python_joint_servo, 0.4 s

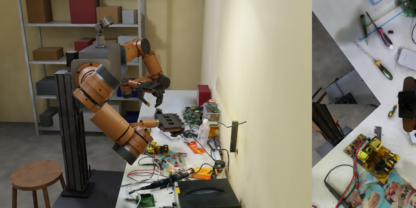R joints 134 -80 -10 85 -46 -74 -47, 319 -20 135, -31 45 -84, -94 0 34, 55, tips -96 -73 150, -106 -129 156, -83 -148 152, -37 -90 43, -19 -109 35. L joints -107 -75 36 106 -97 121 -97, 197 287 183, 3 -19 -98, 99 15 0, 40, tips -95 76 147, -97 118 153, -72 133 149, -37 90 42, -18 109 35. Camera 435 -1776 951, -10 93 -34, 99 11 0
right.servo_j([2.340, -1.397, -0.178, 1.481, -0.810, -1.293, -0.826])
right.gripper.move(0.055)
right.move_thumb(-0.096, -0.073, 0.150)
right.move_index(-0.106, -0.129, 0.156)
right.move_middle(-0.083, -0.148, 0.152)
right.move_ring(-0.037, -0.090, 0.043)
right.move_little(-0.019, -0.109, 0.035)
left.servo_j([-1.873, -1.304, 0.623, 1.857, -1.696, 2.109, -1.693])
left.gripper.move(0.040)
left.move_thumb(-0.095, 0.076, 0.147)
left.move_index(-0.097, 0.118, 0.153)
left.move_middle(-0.072, 0.133, 0.149)
left.move_ring(-0.037, 0.090, 0.042)
left.move_little(-0.018, 0.109, 0.035)

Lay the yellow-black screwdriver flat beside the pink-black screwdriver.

right.gripper.move(0.054)
right.move_index(-0.106, -0.130, 0.156)
right.move_middle(-0.083, -0.147, 0.152)
left.servo_j([-1.881, -1.303, 0.625, 1.884, -1.695, 2.120, -1.683])
left.move_middle(-0.072, 0.134, 0.149)
left.move_ring(-0.037, 0.091, 0.042)
left.move_little(-0.019, 0.109, 0.034)
